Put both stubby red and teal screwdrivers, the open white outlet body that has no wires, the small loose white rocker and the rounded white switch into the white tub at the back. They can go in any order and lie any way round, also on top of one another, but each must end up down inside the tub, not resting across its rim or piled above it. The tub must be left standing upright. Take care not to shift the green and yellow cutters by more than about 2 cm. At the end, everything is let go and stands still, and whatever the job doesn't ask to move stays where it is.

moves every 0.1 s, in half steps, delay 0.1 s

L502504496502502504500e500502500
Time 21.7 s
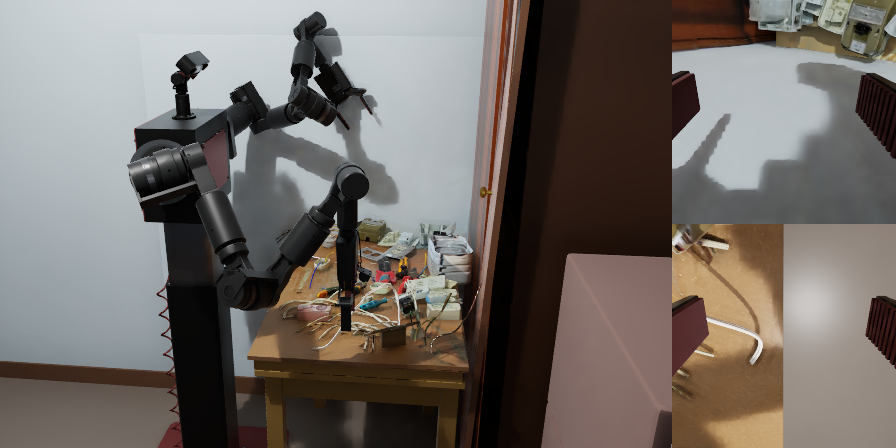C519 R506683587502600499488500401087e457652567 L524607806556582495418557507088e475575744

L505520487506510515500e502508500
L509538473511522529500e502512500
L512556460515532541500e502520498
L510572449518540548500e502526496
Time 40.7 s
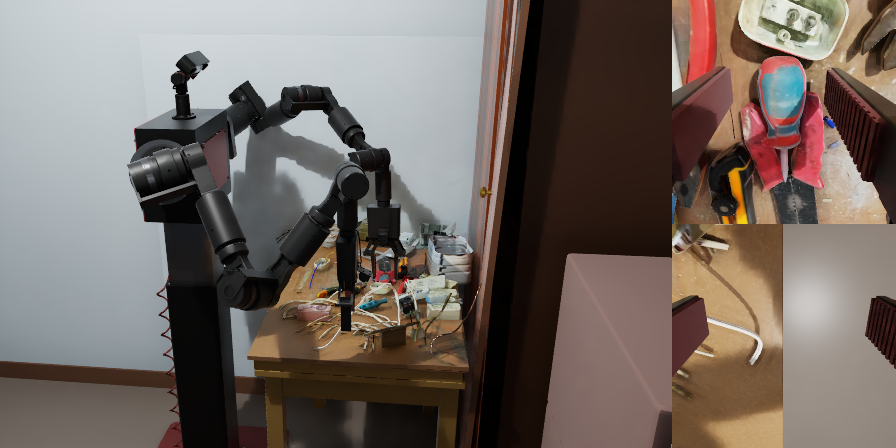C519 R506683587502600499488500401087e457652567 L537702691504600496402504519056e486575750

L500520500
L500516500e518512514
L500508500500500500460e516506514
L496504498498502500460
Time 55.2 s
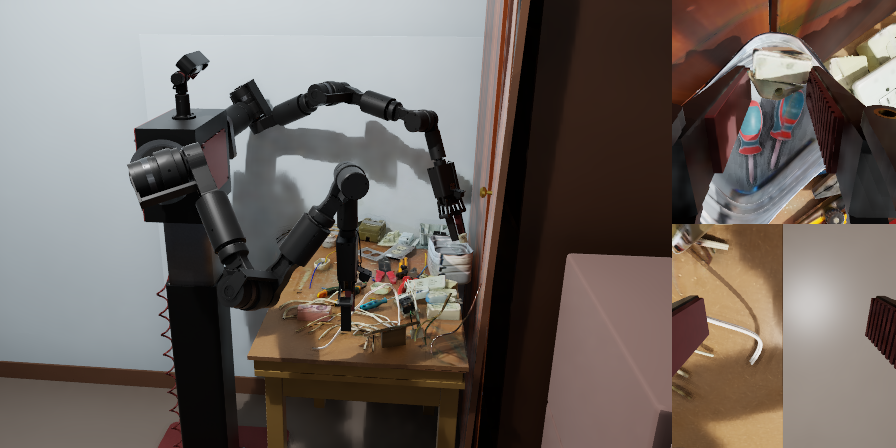C519 R506683587502600499488500401087e457652567 L593676704525592470433494426034e502575771

L502526498
L502526498
L500526500e502508500
L500526500e502506502
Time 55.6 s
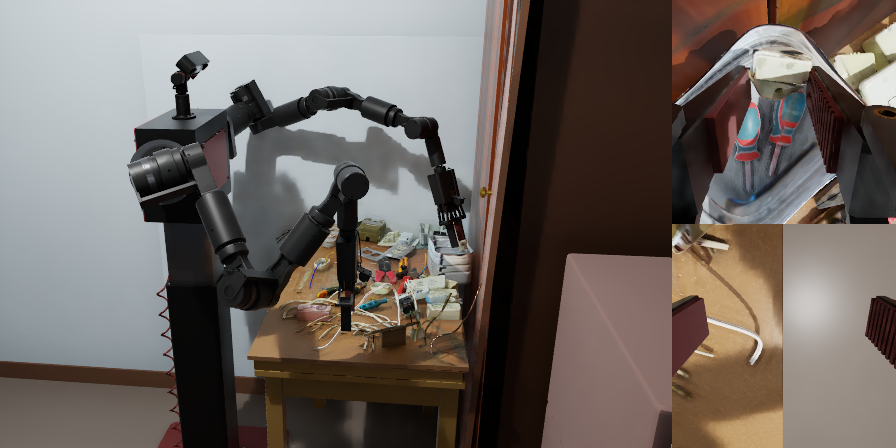C519 R506683587502600499488500401087e457652567 L593680704525592470433494426034e502579771

L500524500
L500526500
L500524500
L500526500e500506498
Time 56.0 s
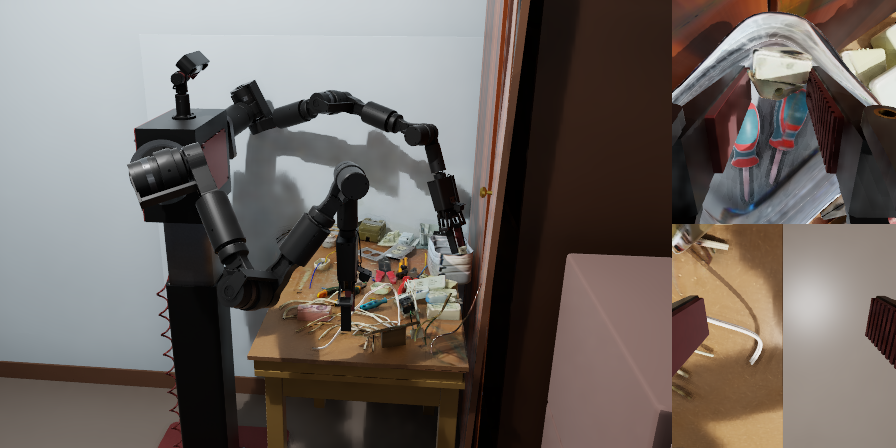C519 R506683587502600499488500401087e457652567 L594685703525592470433494426034e503582771

L500526500
L498528500e500508498
L500524500e500508498
L500524500
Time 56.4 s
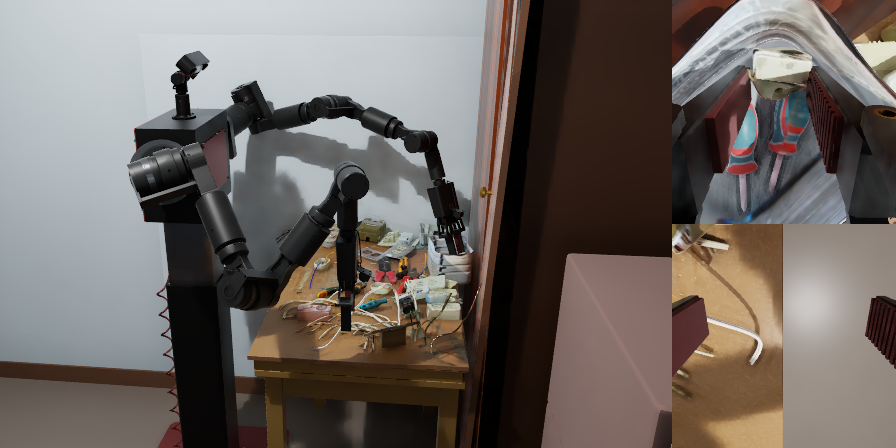C519 R506683587502600499488500401087e457652567 L593690703525592470433494426034e503586770

L500526500e500510498
L500526500e500510500
L500524500e500508500
L498522500e500506498
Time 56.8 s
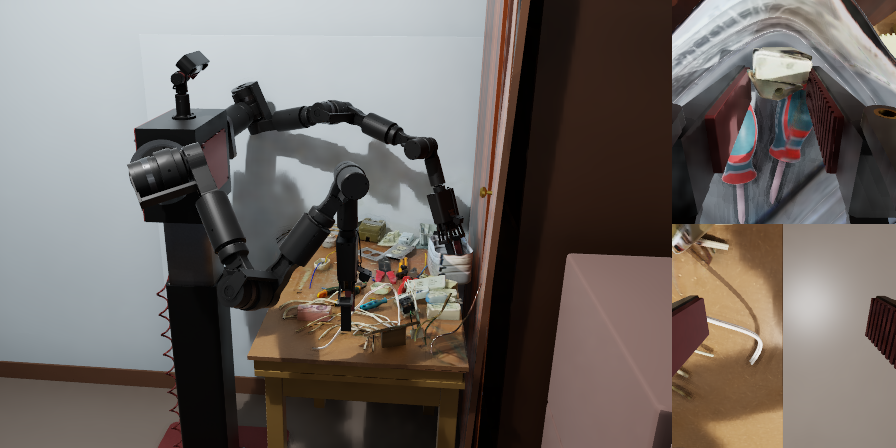C519 R506683587502600499488500401087e457652567 L594695703525592470433494426034e504590770

L498512500498500500514e498496498
L500504500498500500508e498490498
L500502502500500500507
hold
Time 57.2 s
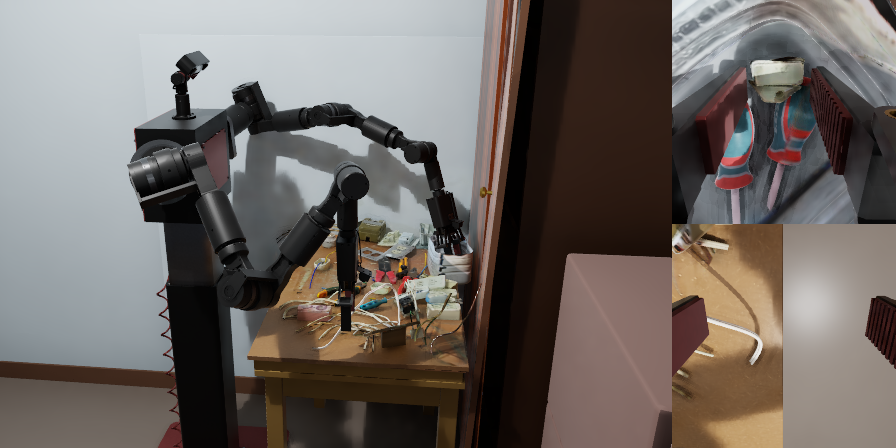C519 R506683587502600499488500401087e457652567 L593698703524592469433493426040e504591770

hold
hold
hold
L500468500
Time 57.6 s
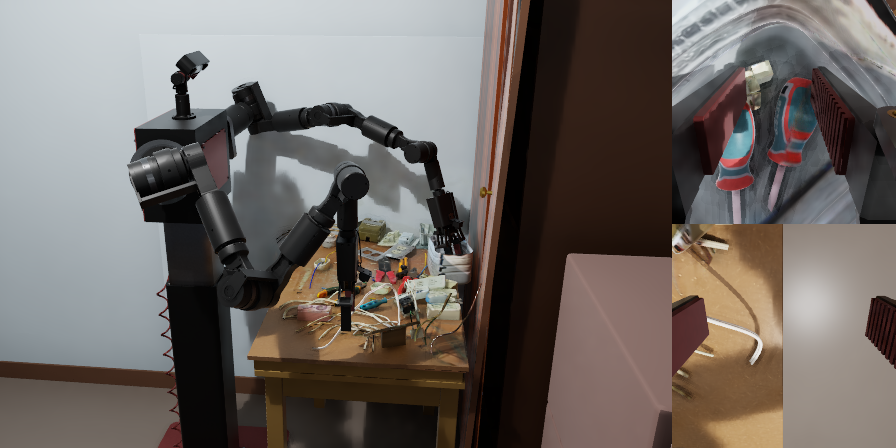C519 R506683587502600499488500401087e457652567 L593698703525592469433493426040e503589770

L500436500
L498408498
L494394499502498500500
L463404490507492507512
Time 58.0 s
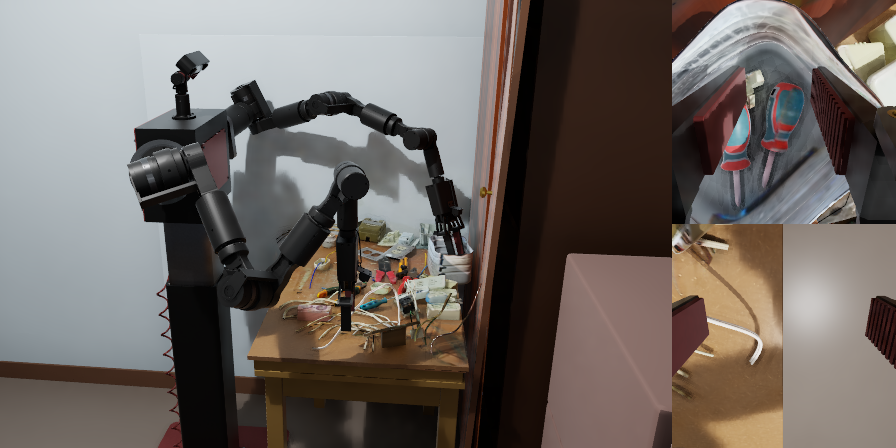C519 R506683587502600499488500401087e457652567 L592685702524592470432494427040e502581769

L436420483512488515511
L444444484511492511512
L458462487509494507506
L477482493504496504505
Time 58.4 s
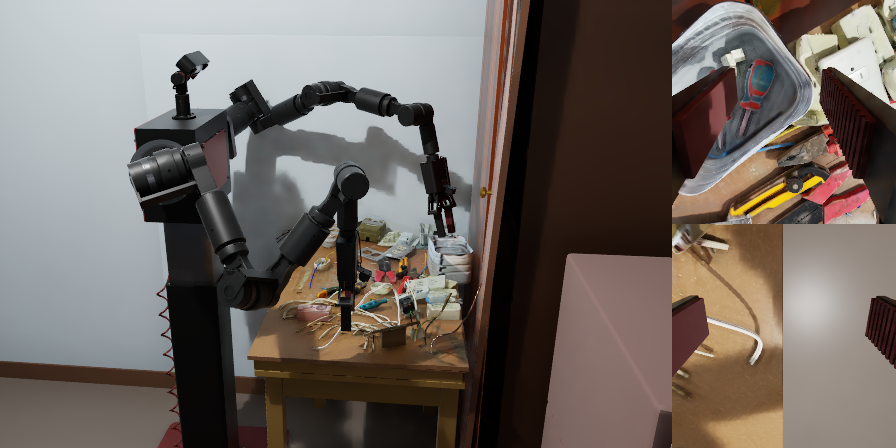C519 R506683587502600499488500401087e457652567 L582670701519596478439494421052e498573766

L496496496
hold
hold
hold
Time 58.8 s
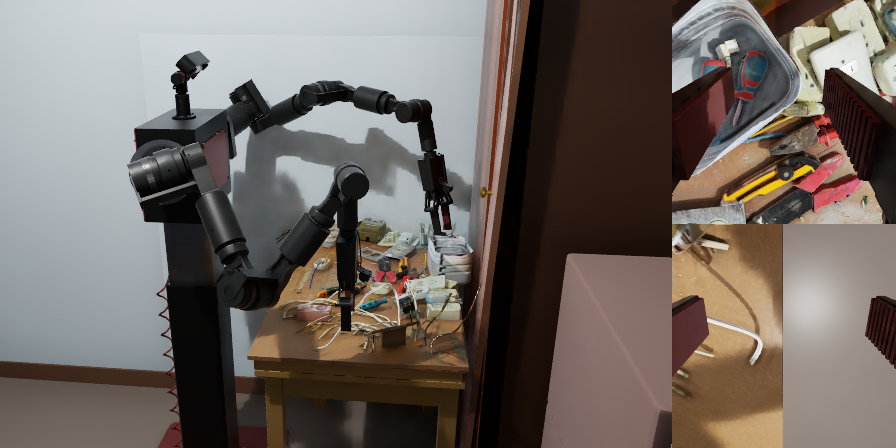C519 R506683587502600499488500401087e457652567 L580668700518596479440494420054e497573764

hold
L480510486500498504500e495504492
L429542456505494509500e483510470
L367578426510490515500e461514444
L324600417516490518500e448520429
L313602430518490518500e446530430
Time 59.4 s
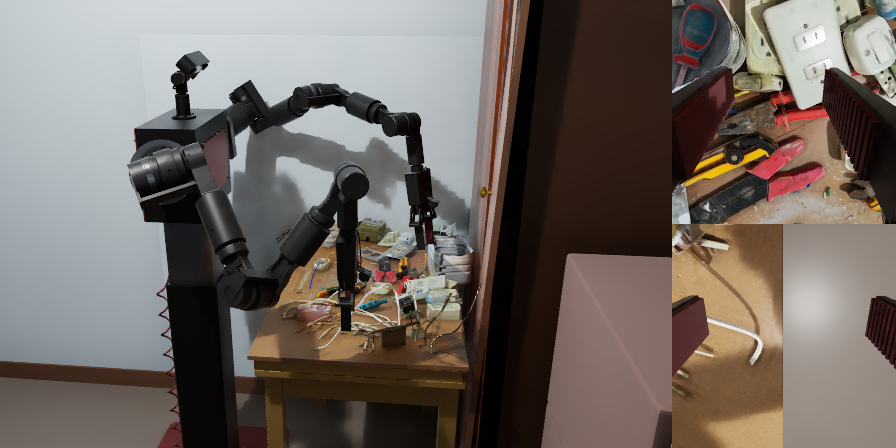C519 R506683587502600499488500401087e457652567 L562679690512598485447493415054e492575757

L334590452518492514500e449524441
L391558476513496509500e465518462
L457524491e484506486
L490506497
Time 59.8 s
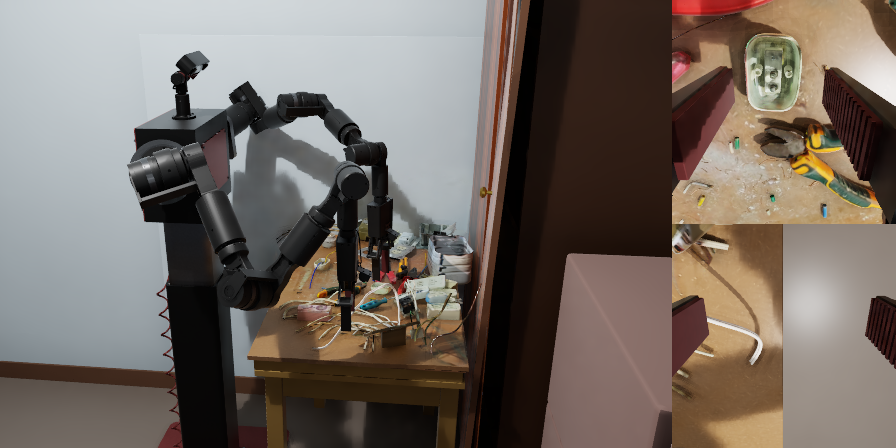C519 R506683587502600499488500401087e457652567 L532695681503600496452498412054e483580746

hold
hold
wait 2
L504508504
L507516505500502498500
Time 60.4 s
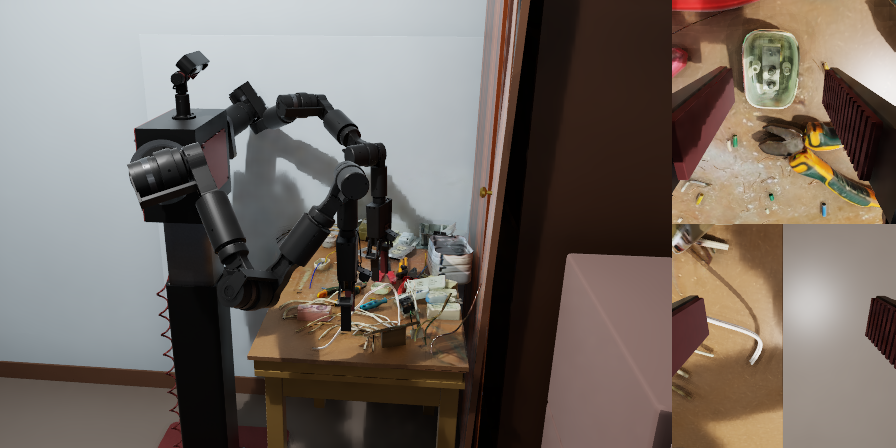C519 R506683587502600499488500401087e457652567 L532695681503600496452498412054e483580746

L507520505
L504522504
L502522502e519518512
L502524500e522520514
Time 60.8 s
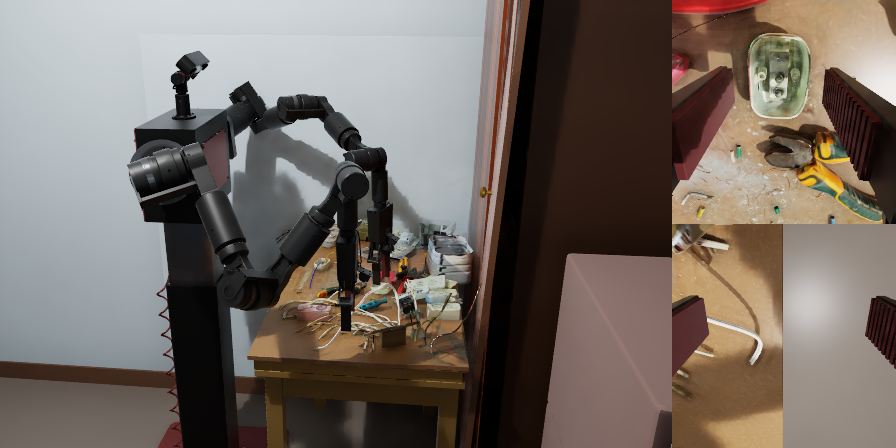C519 R506683587502600499488500401087e457652567 L533699682504600496452499413054e484582746

L500524498
L500524500
L500520500
L498518500
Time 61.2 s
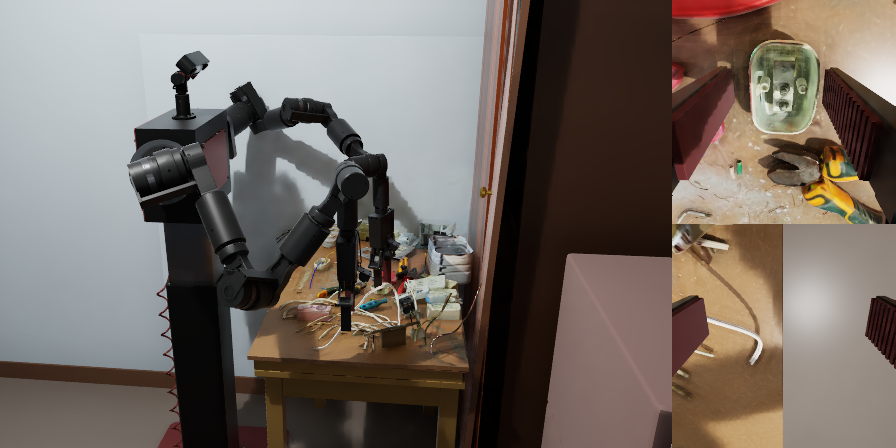C519 R506683587502600499488500401087e457652567 L534704682504600496452498413054e486586748

L500510500500500500460
L500502500500500500460e511504509
L500500500500500500460e509502509
L496502496500502500460
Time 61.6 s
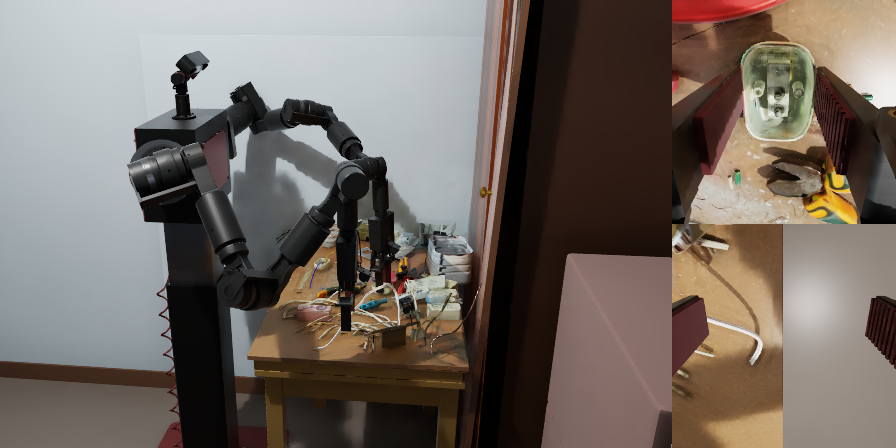C519 R506683587502600499488500401087e457652567 L534705681505600496451499413041e487588748

L500500500500500500460
L498500500500500500460
L500470502
L502440504
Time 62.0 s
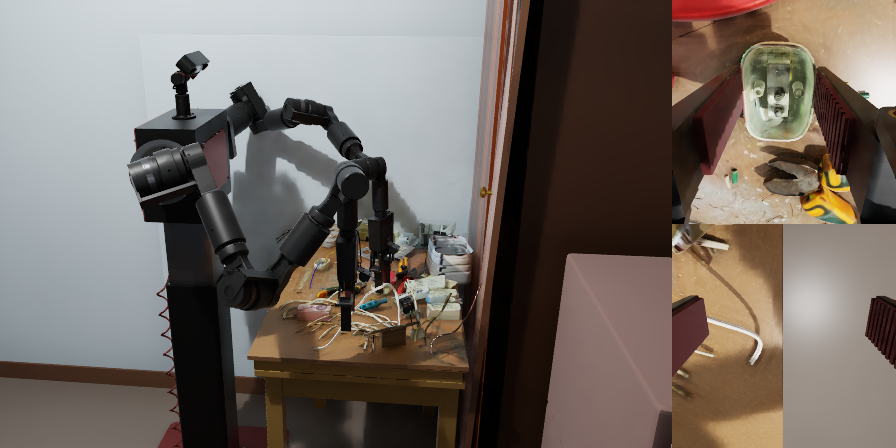C519 R506683587502600499488500401087e457652567 L534705682504600496451499413041e487586748

L517418510498510496490
L530406519497520494490
L543406525497526492490e523426548
L550412529497530490490e526434555
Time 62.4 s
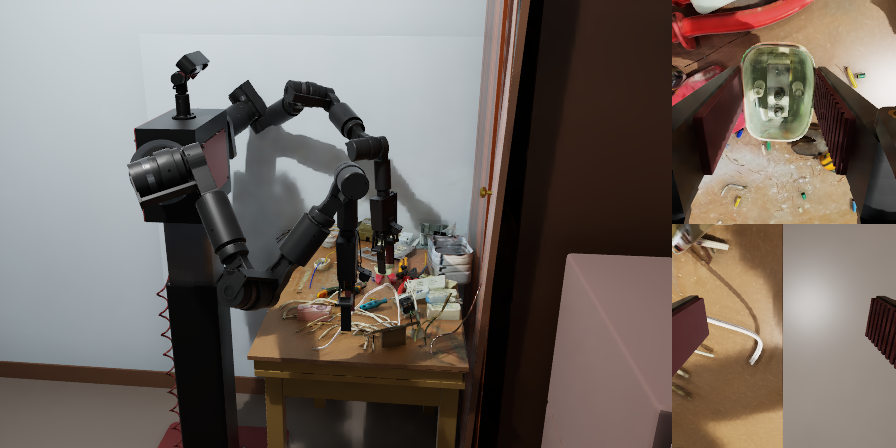C519 R506683587502600499488500401087e457652567 L538689685506600495442500418041e489573753

L539432524497522492490
L528452517497514494490
L515474506498508498490
L502492500
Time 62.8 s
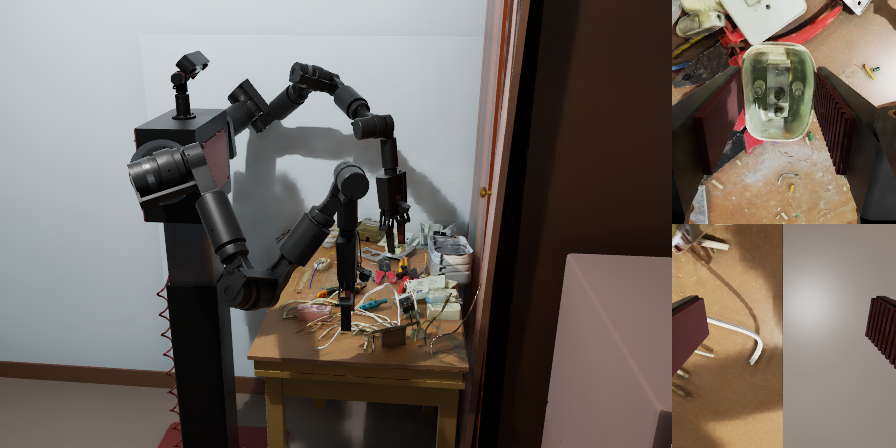C519 R506683587502600499488500401087e457652567 L545677690510599493431501428041e492564760

hold
hold
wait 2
L504498502e500498502
L519498508500504498490e505502506
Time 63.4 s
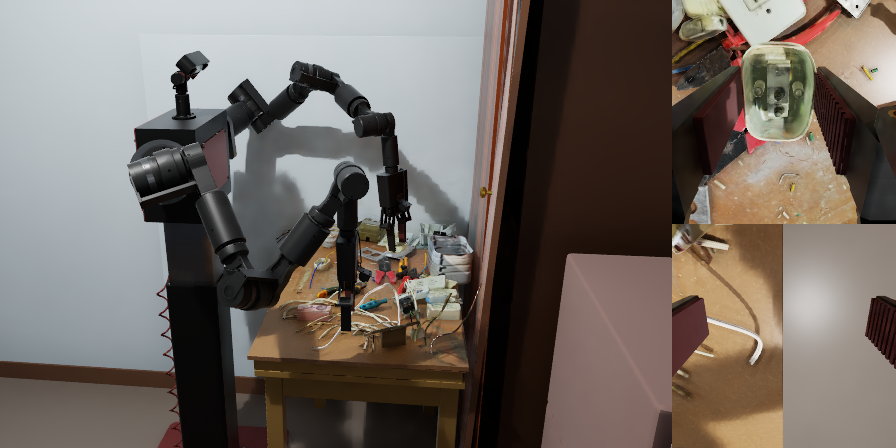C519 R506683587502600499488500401087e457652567 L545676690510599492430501429041e493564761

L536498518498508498490e509506511
L551498528498510500490e516508516
L565496539498512498490e518514520
L572496546496516496490e521512526
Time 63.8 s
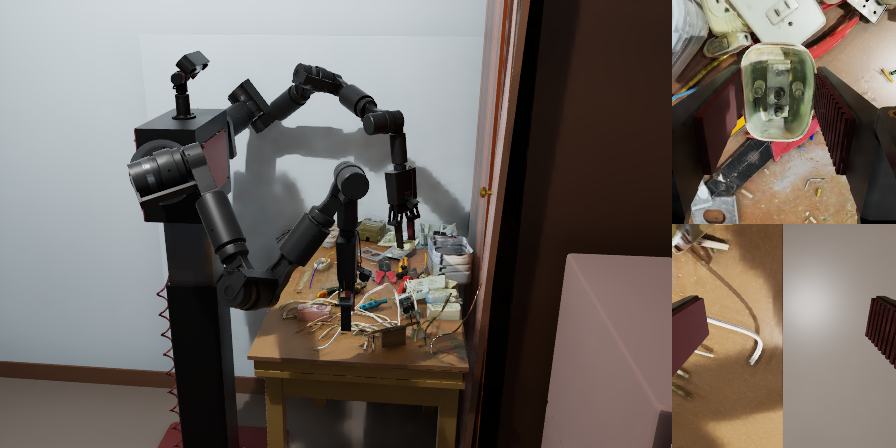C519 R506683587502600499488500401087e457652567 L553675694510599490424501435041e495565763

L578494552496518496490e523514528
L583494557497518494490e523520526
L581494561497518494490e521520528
L577492562497518494490e521520528
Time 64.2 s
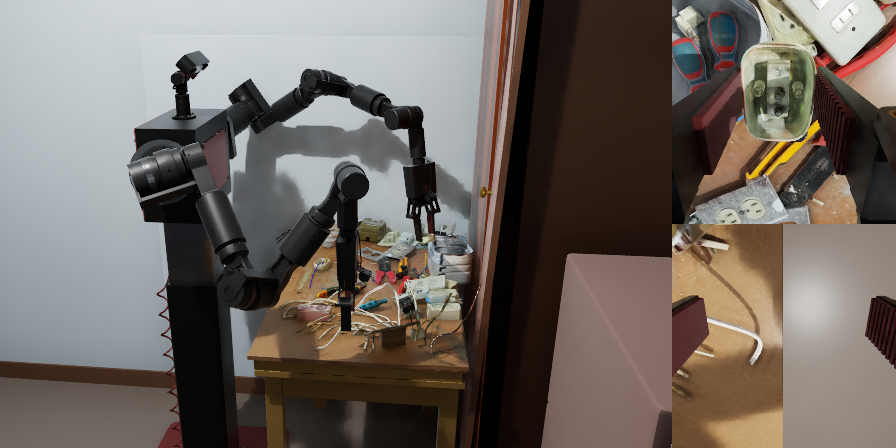C519 R506683587502600499488500401087e457652567 L572674706512598485414503449041e500569769

L573492560497516492490e517516526
L565494555499516492490e515512524
L552494549501512492490e512512521
L536496538499508494490e508506515
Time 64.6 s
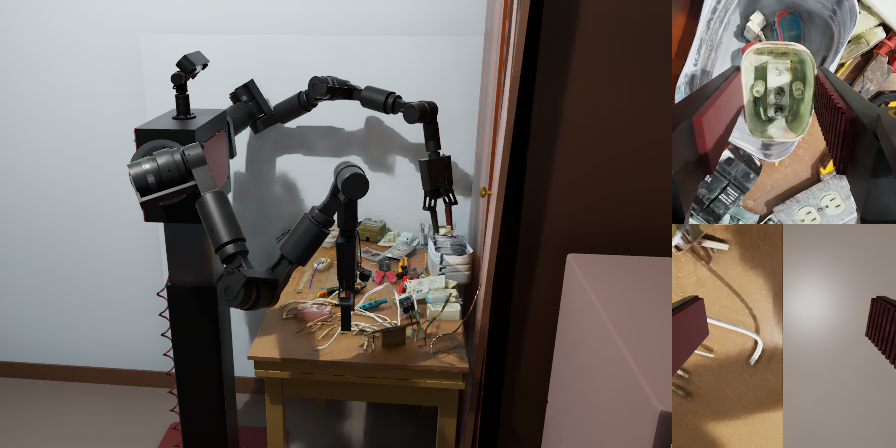C519 R506683587502600499488500401087e457652567 L584672716515597483409507460041e503572774

L521496522500506498490e505506509
L509498509e504508504
hold
hold
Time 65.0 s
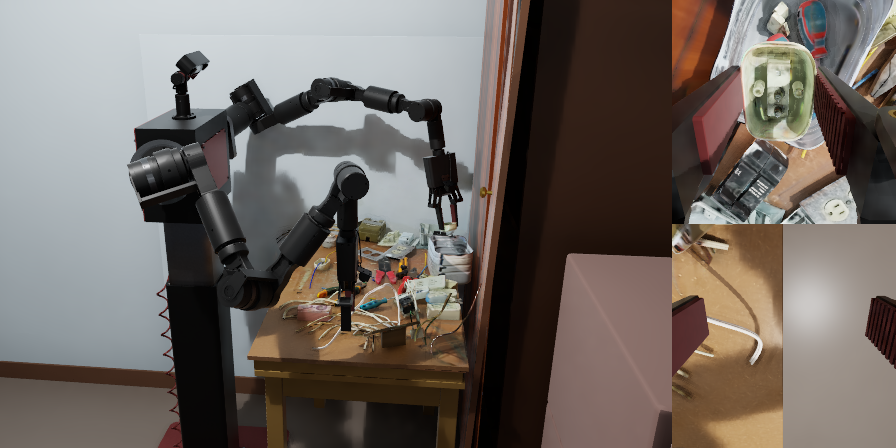C519 R506683587502600499488500401087e457652567 L588672720516597483408508463041e504573776

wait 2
L502512500
L504522502
L502526502
L504524500
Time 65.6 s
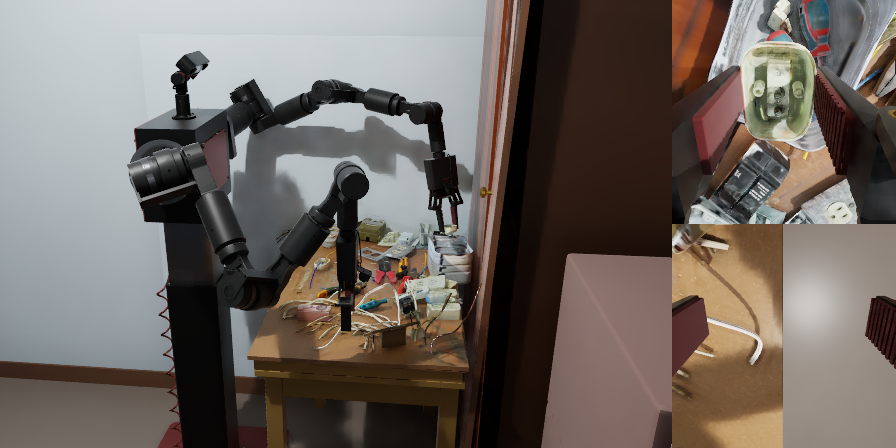C519 R506683587502600499488500401087e457652567 L588674721516597483408508462041e504575776

L504526502
L504526504e502504504
L502526500e500502502
L502526500e500500500
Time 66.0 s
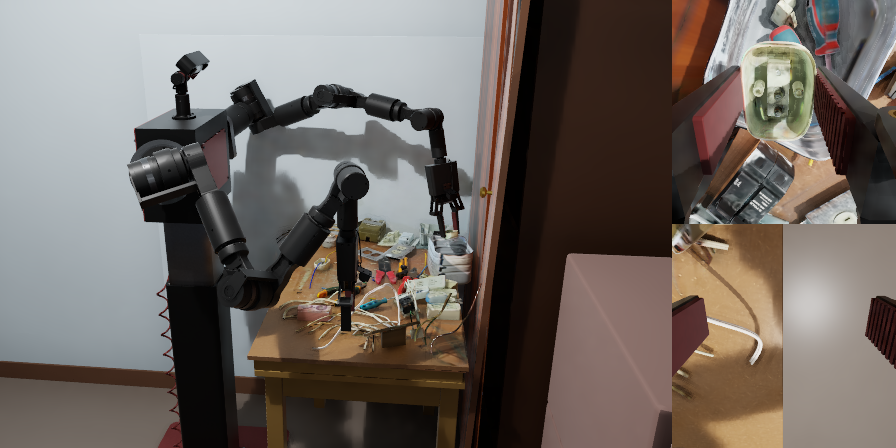C519 R506683587502600499488500401087e457652567 L590680722516597483408508462041e505580776

L500526502e500498500
L500526500e500498500
L502524500e500500500
L500528502e500500500
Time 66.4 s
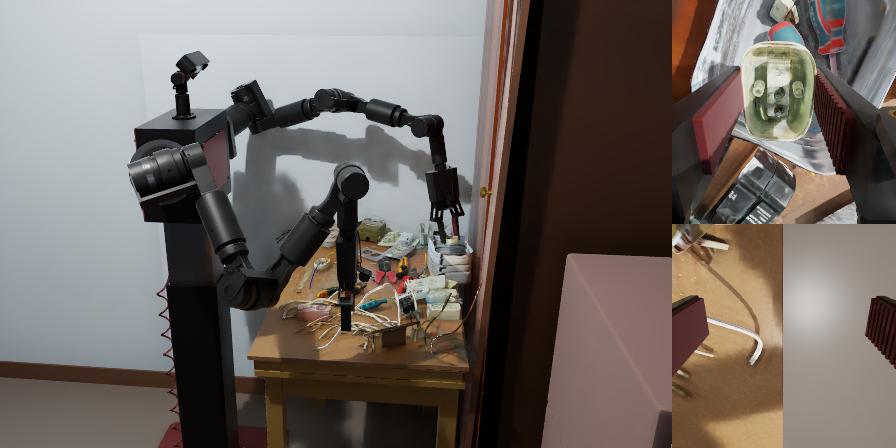C519 R506683587502600499488500401087e457652567 L590684722516597483408508462041e506583776

L500526500e500498500
L498526500e500498500
L498526500e500496500
L500524500e500500498
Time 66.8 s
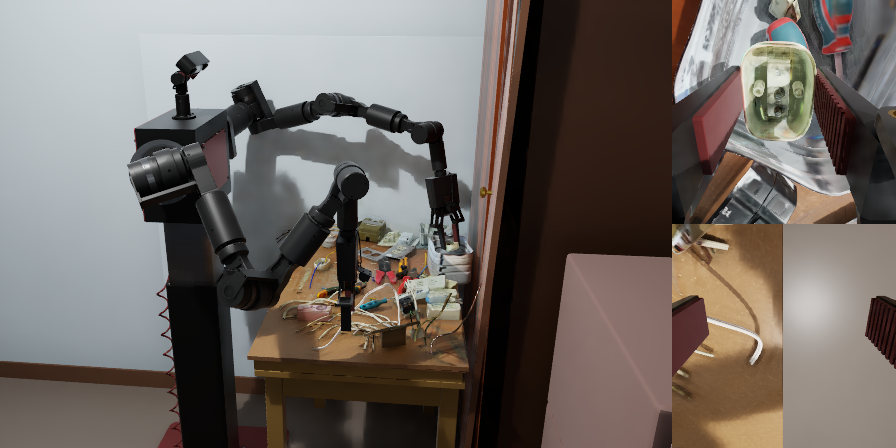C519 R506683587502600499488500401087e457652567 L590689722516597482408508462041e506586776

L500526500e500502498
L500526500e500502498
L500524500e500500498
L500522500e500498498
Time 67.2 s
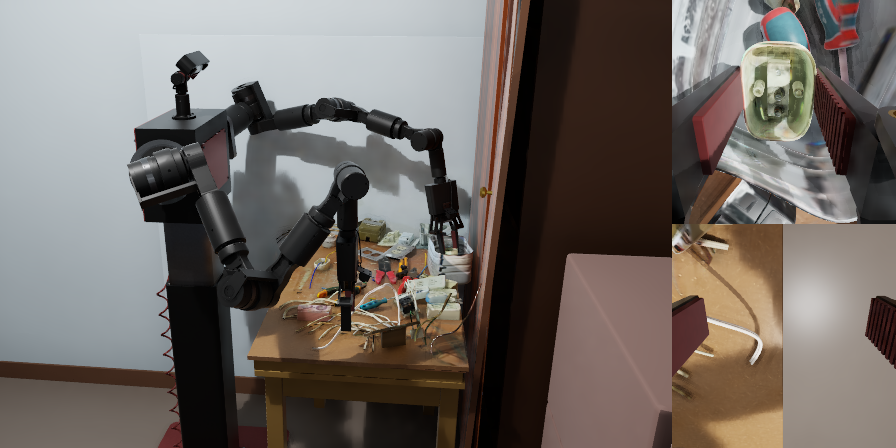C519 R506683587502600499488500401087e457652567 L590695722516597483408508462041e506590776

L498514500500500498514e498488498
L498504500500500498508e498480498
L498498500500500500507
hold
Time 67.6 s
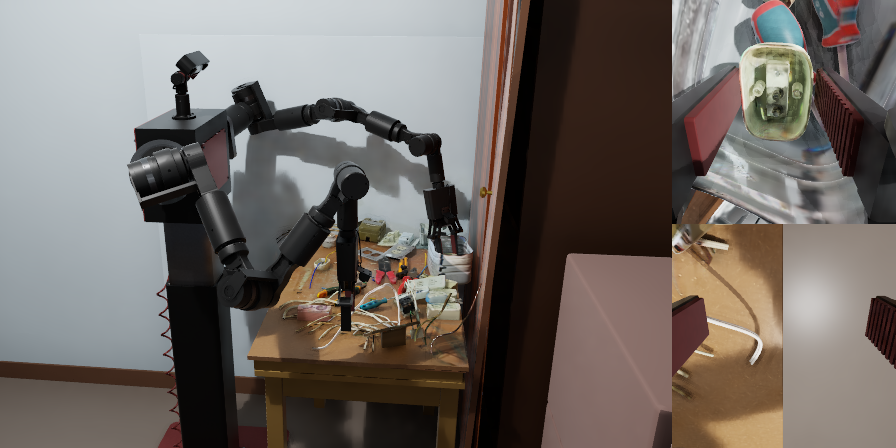C519 R506683587502600499488500401087e457652567 L590698722516597483408509463046e506589775

hold
hold
hold
L500470500
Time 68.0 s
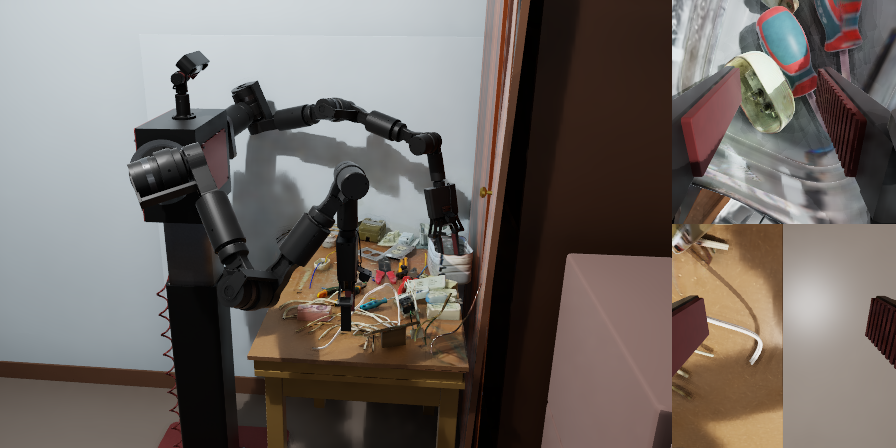C519 R506683587502600499488500401087e457652567 L590697722517597482408509462046e506588775

L500438500
L499410492
L499396490498504498500
L484402470491516495522
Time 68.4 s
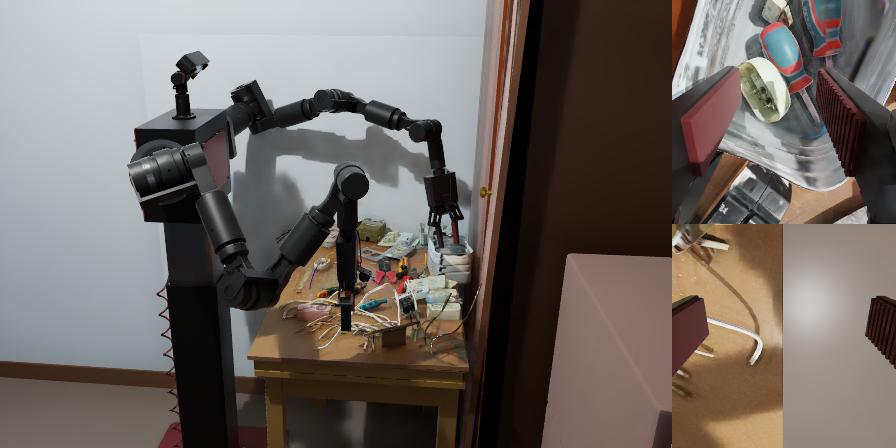C519 R506683587502600499488500401087e457652567 L589684720516597482407509464046e505580775

L472410451487524493522
L475430459491520495524
L484450468493514495512
L492478485496506498507
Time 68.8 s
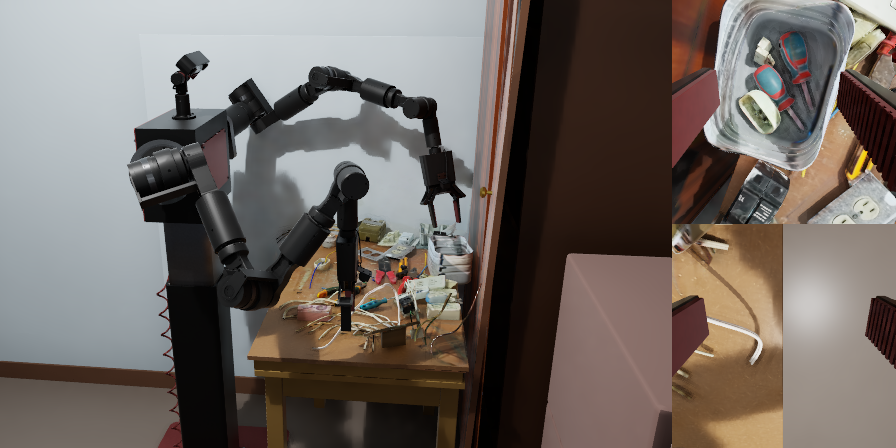C519 R506683587502600499488500401087e457652567 L585668713517595474403511477072e502565778

L498494496
hold
hold
hold
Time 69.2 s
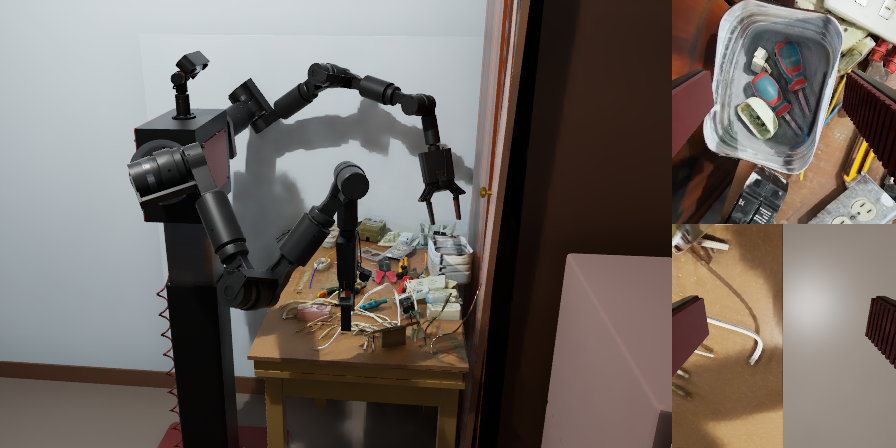C519 R506683587502600499488500401087e457652567 L584666712517595473403511478076e502563778

hold
L489514471498506498500e496504486
L457548404493518495500e485518453
L418588340489528493500e471536419
L385614316487534493500e459552400
L384612342489528495500e458554410
